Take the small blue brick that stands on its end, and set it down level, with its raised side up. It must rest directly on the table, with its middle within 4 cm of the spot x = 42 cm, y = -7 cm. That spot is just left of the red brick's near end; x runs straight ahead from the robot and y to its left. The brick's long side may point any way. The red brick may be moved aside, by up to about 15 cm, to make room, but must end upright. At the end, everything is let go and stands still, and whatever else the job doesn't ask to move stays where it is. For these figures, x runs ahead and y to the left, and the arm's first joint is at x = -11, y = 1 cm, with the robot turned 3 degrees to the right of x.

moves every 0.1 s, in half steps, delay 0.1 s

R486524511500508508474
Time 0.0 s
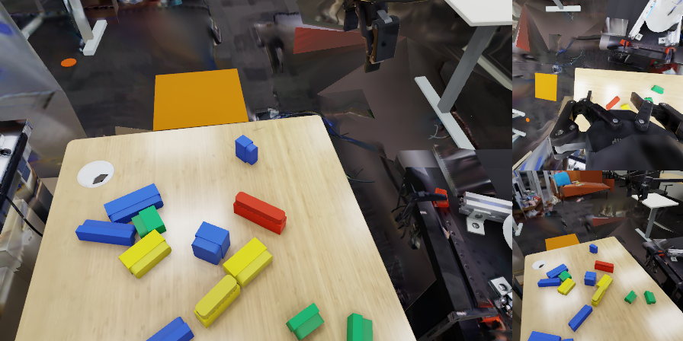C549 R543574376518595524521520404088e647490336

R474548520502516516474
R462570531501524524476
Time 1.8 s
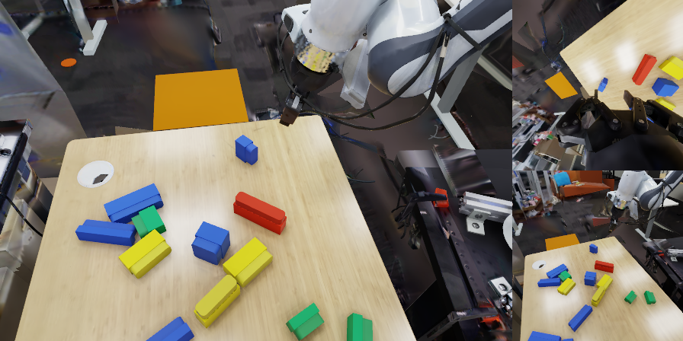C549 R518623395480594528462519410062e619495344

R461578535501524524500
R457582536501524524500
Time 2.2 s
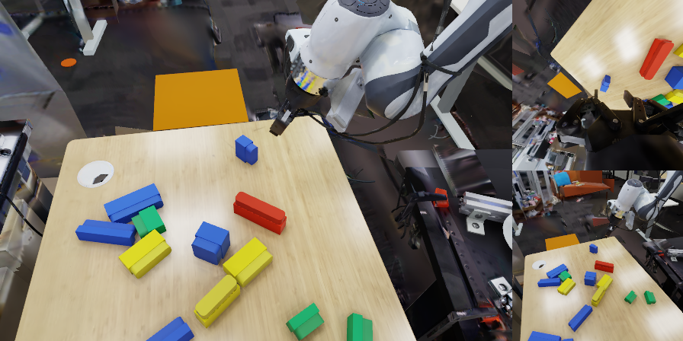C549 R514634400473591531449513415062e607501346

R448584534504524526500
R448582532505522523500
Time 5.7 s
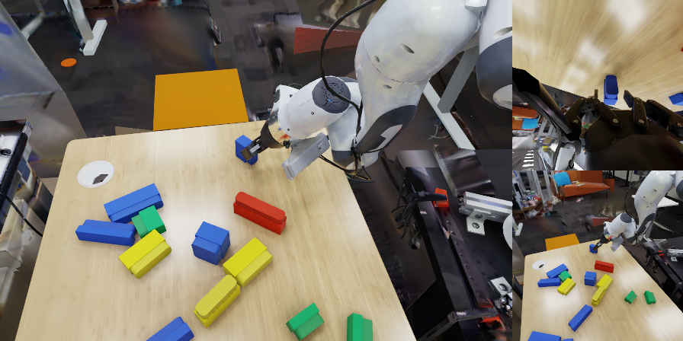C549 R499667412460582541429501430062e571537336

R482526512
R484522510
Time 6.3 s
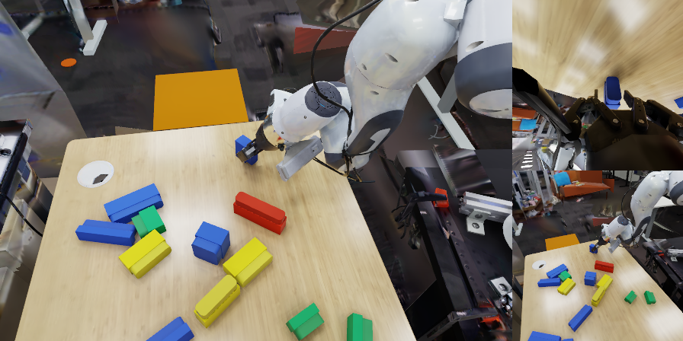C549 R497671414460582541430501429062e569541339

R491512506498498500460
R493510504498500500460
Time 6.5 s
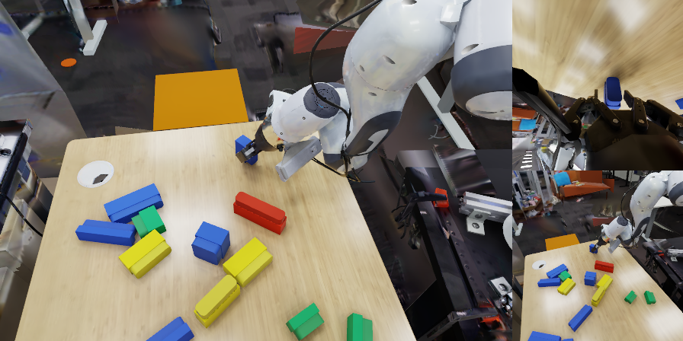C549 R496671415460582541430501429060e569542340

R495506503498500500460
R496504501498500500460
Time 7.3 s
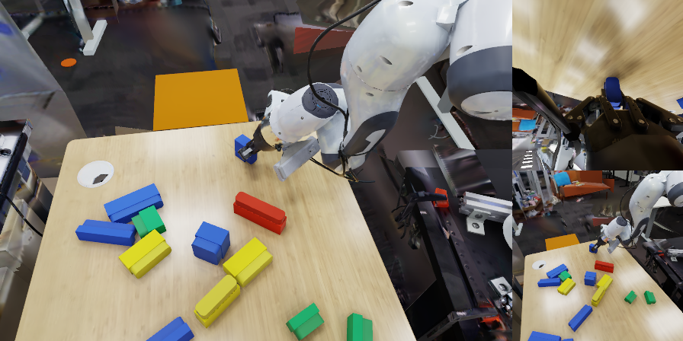C549 R495672416459581541429500429032e569543341

R503504497
R503504497
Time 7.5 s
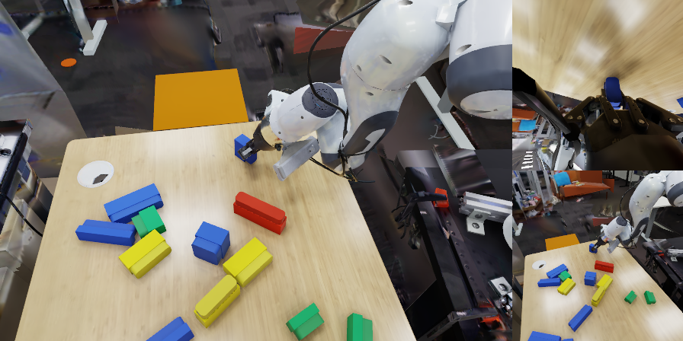C549 R495672416459581541429499429032e569542341

R503504497
R503504497
R503504497
R503504497
R503504497
R503504497
R503504497
R503504497
R503504497
R503504497
R503504497
R503504497
R503504497
R503482497499496496490
R505460495501496494490
R505438495500488484490
R507416494500482473490
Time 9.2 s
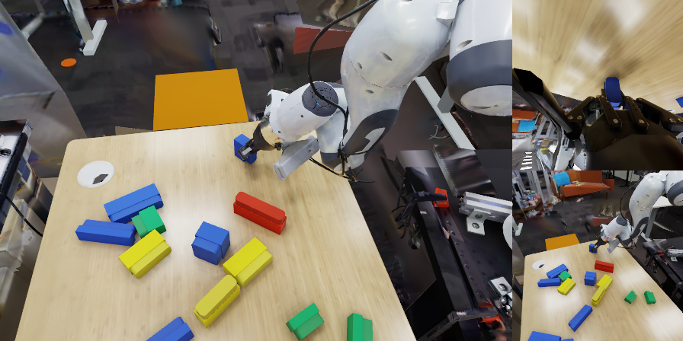C549 R495671415459582540430500428032e570540343

R510398490500476465490
R512384491501472461490
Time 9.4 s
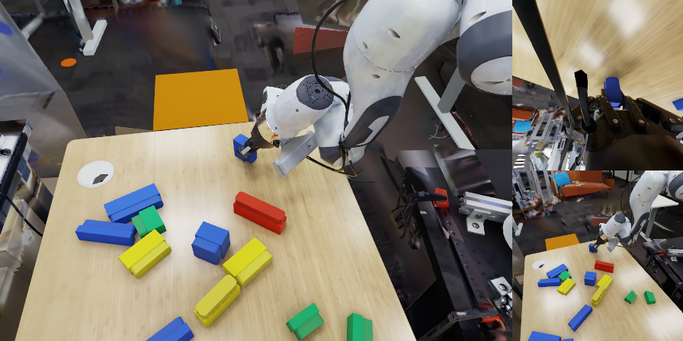C549 R494668414464586537434505425032e574533348

R520384481503468456490
R528396469504464454490
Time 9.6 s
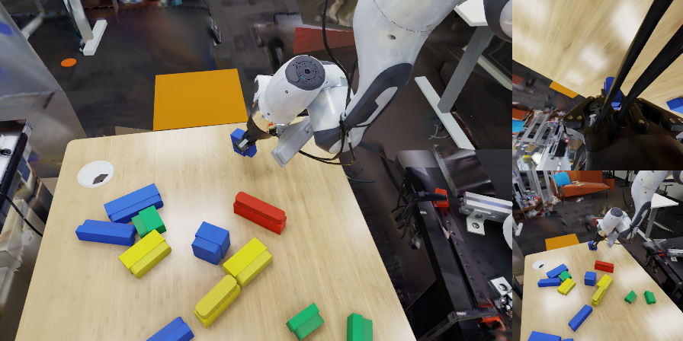C549 R494660413470589535440511421032e581525355

R536416451504464454490
R541438437504464452490
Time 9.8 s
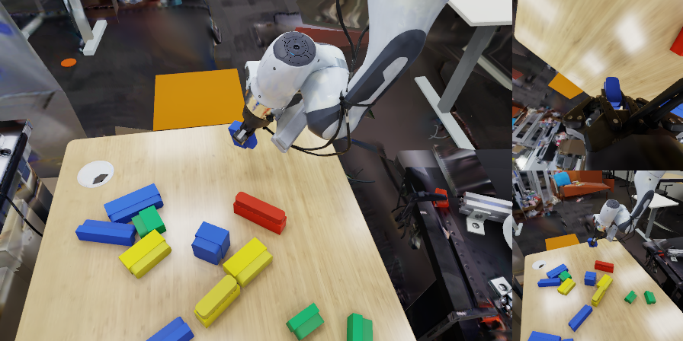C549 R494652411476591533448517416032e587519358

R547456428503466450490
R550466423501466451490
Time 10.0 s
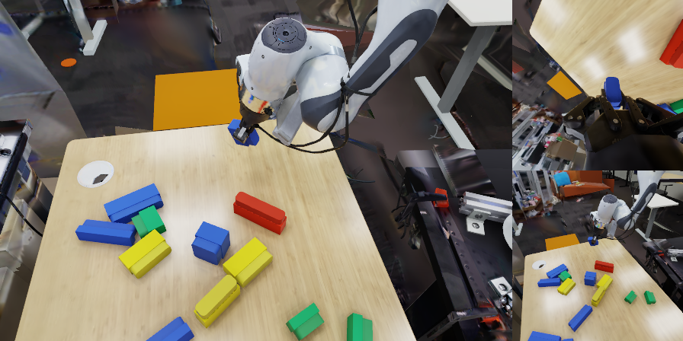C549 R496649406484593532458523412032e590516357

R549472426502466452490
R548474430502466452490
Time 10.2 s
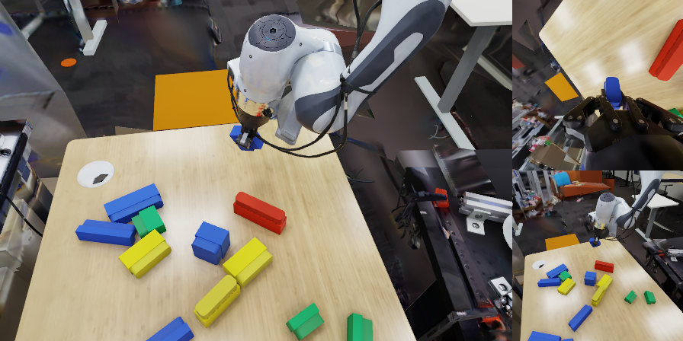C549 R498647399492595531469527409032e592514356

R545476435504468452490
R543478437504468452490
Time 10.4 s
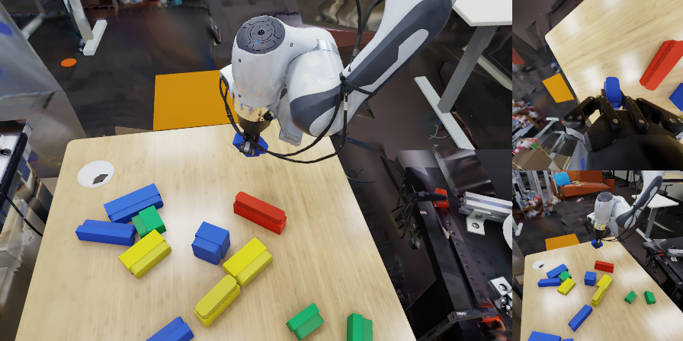C549 R501646394500595530480530407032e592513354

R539480436504468452490
R539482434504468452490
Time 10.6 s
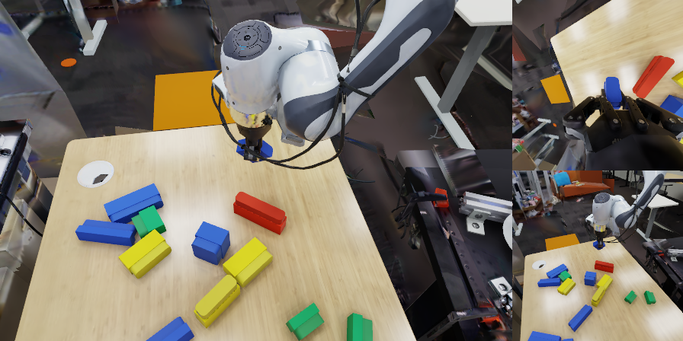C549 R503645388509595531491531406032e592512353

R536486432504468452490
R534490433504468452490
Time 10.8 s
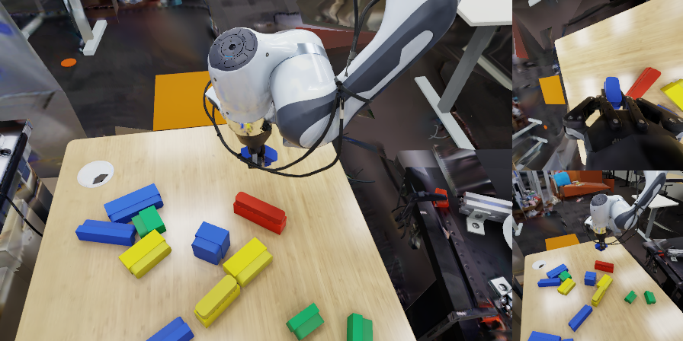C549 R506644382517593532503532405032e591513350

R530496434504468454490
R529500436504470454490
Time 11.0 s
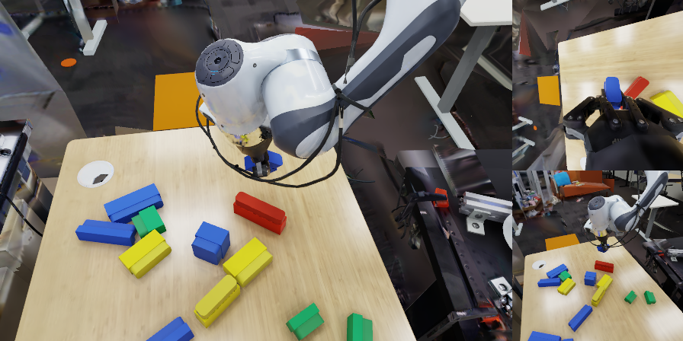C549 R508643376524591534514531406032e590513348

R527502437504470452490
R525502439504470452490
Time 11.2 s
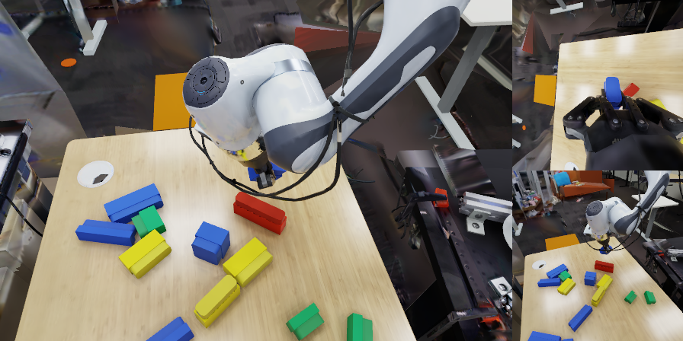C549 R510643371531588536525529408032e587515346

R523504439504470452490
R521506440504470454490
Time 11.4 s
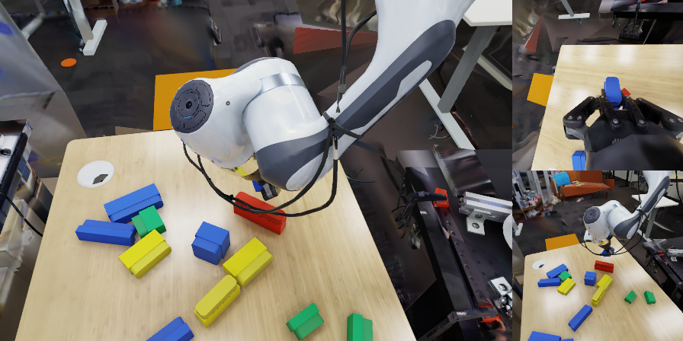C549 R512644365538584539536525410032e585517344

R521510440506468454490
R520512442506468454490
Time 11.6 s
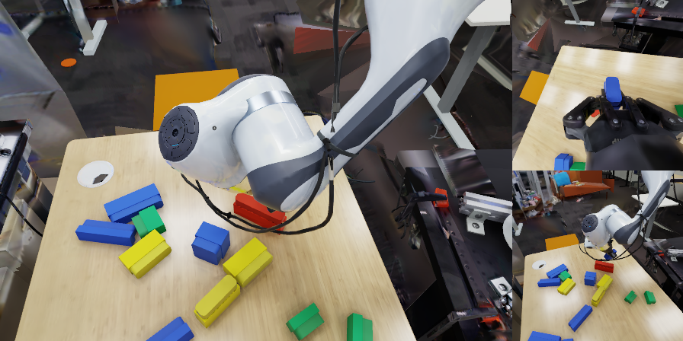C549 R514644359544580541545520413032e582520341

R516518445508468453490
R514522452508468455490
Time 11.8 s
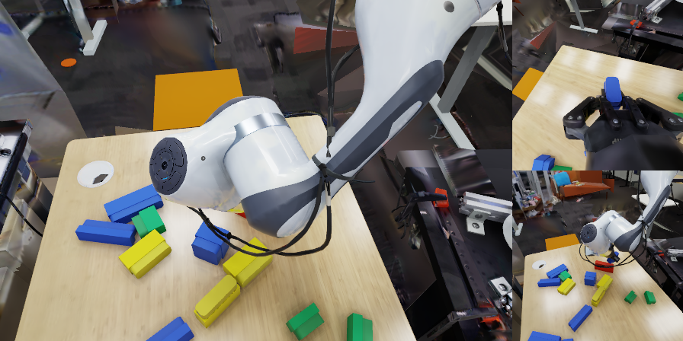C549 R517646353549575544554514417032e579524339

R505518474509476467490
R500524490510478473490
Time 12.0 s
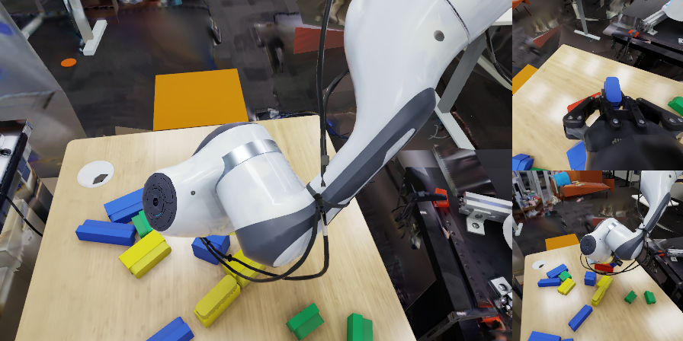C549 R518648348553570548561508421032e576528336

R497526503511480475490
R495526507511482477490
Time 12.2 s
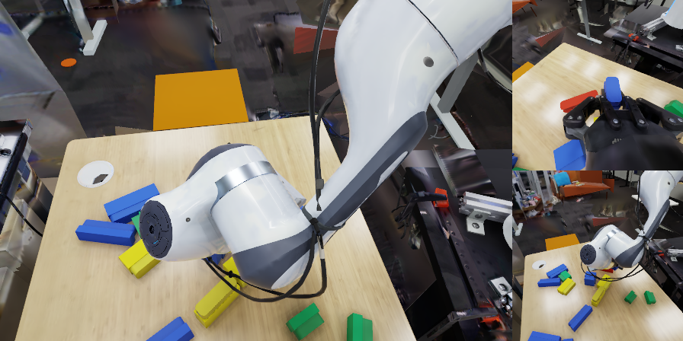C549 R519650347555567550564504424032e574532335

R495520507510484481490
R492518510511488487490
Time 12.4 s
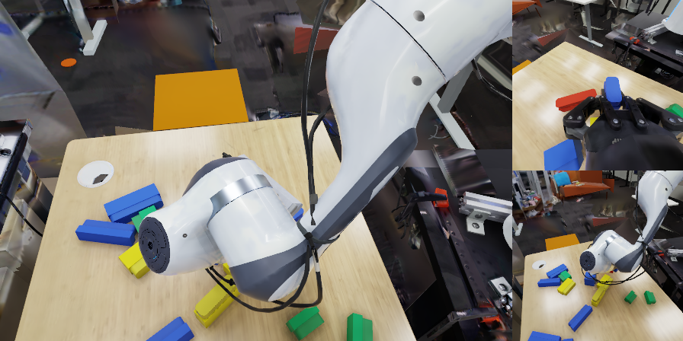C549 R519653346556565552567501426032e572535334

R491512514512490491490
R491508516513492493490
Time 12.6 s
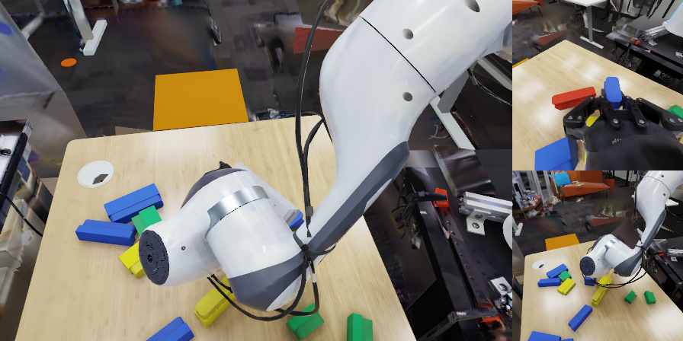C549 R519655345557563552568499427032e571537333

R492506518513492493490
R492506518513492493490
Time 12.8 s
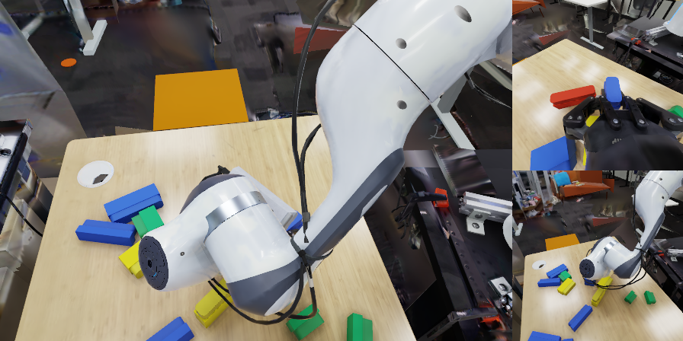C549 R519657345557563553569498427032e570539333

R492506518513492493490
R492502518513492495490
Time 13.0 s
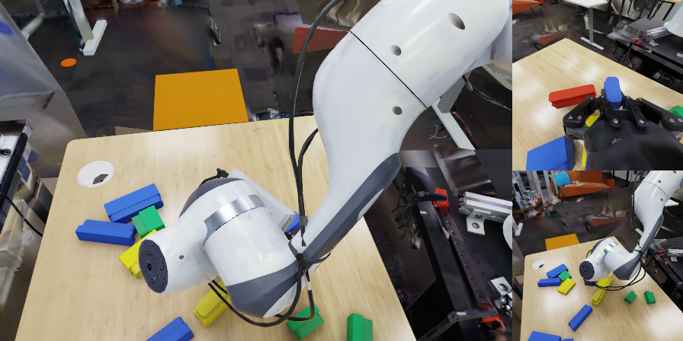C549 R519658345558562553569497428032e570540333

R492496518514492497490
R492492518514492497490
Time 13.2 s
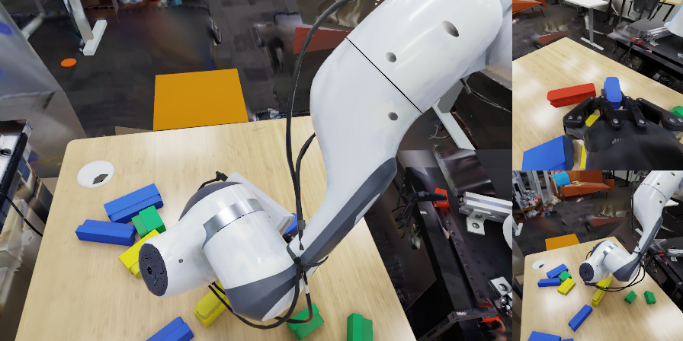C549 R519659345558562553569497428032e569542333

R492488518512494497490
R494486518512494499490
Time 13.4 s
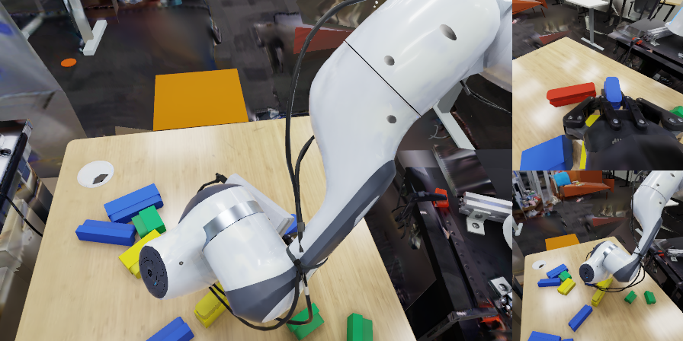C549 R519659345558561553570496428032e569542332

R494486520512494499490
R495488515512496499490
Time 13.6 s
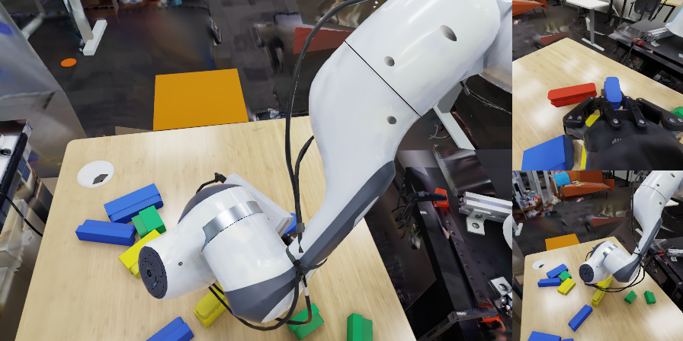C549 R519659346558560555570498429032e569542332

R498492509508496498490
R499496504
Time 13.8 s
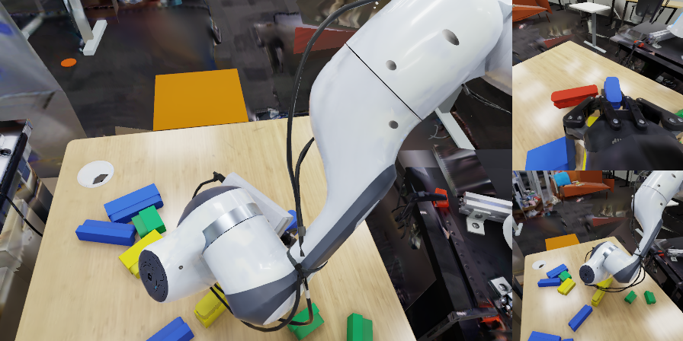C549 R518658347557558558571499430032e569542331

hold
hold
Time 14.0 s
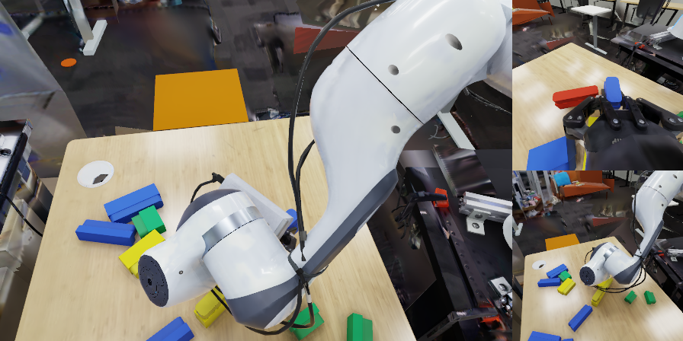C549 R518657347557558559572500431032e569542330

hold
hold
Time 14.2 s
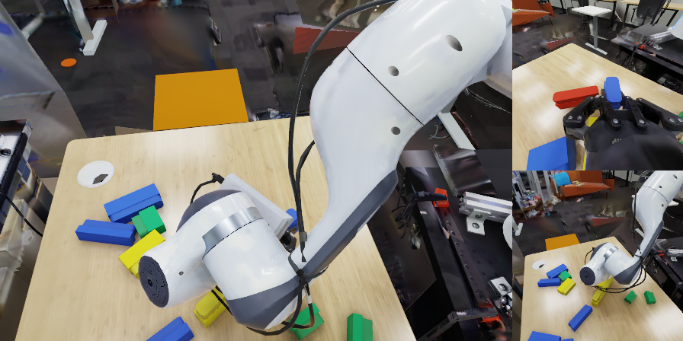C549 R518658347557558559572500430032e569542330

hold
hold
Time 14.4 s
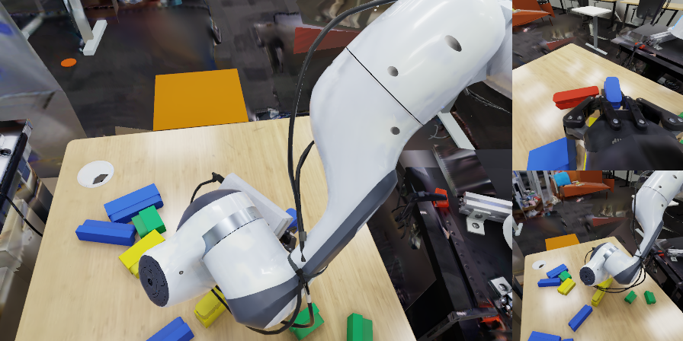C549 R518658348557558559572500430032e569543330

hold
R505506495498502500490
R510510490500504500490
R510526490500506500490
R510542490498508500490
R506538490498508502490
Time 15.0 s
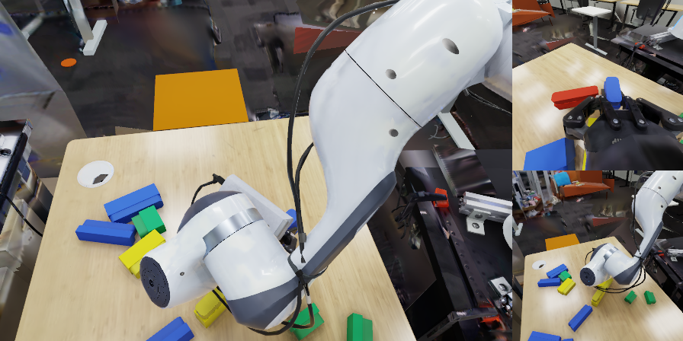C549 R519659348558557559572499430032e568544330

R504542489499508504490
R502540489499510504490
